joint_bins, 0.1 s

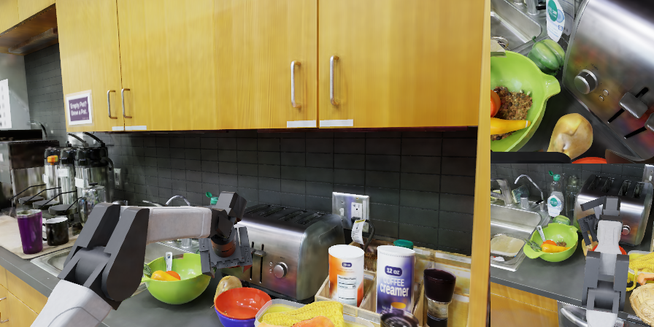R joints 9 143 130 -28 -24 -26, 622 150 99, 62 51 -60, 68 -72 10, 74. Camera 0 -399 477, 78 61 -11, 61 -79 -3

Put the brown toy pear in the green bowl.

128 136 137 127 126 128 255
